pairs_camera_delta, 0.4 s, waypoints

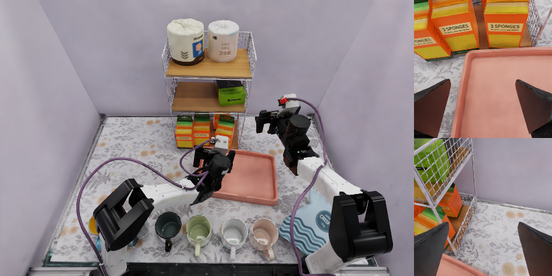R 237 -86 850, -21 -72 66, 98 -16 14, 90. L 22 71 885, 5 -57 82, 99 15 5, 90. Camera 862, 0 -64 -77

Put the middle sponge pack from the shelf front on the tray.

R: position x=+0 y=-1 z=-1 rotation rx=+0.2 ry=+0.0 rz=+0.0 | L: position x=-32 y=-65 z=+72 rotation rx=+15.4 ry=-4.8 rz=-14.5 grip=+1
